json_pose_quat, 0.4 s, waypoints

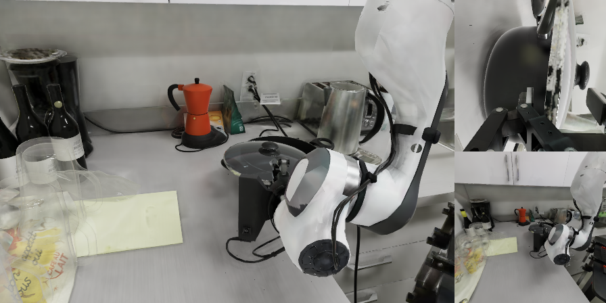R 561 96 124, 66 -71 -22, 16 -16 98, 60. Camera 256 654 515, 56 -69 -46, -77 -64 2
{"arm": {"position": [0.561, 0.096, 0.124], "rotation": [0.581, 0.726, 0.289, 0.227], "gripper": 0.060}}

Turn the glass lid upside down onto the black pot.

{"arm": {"position": [0.562, 0.095, 0.121], "rotation": [0.573, 0.733, 0.290, 0.225], "gripper": 0.007}}
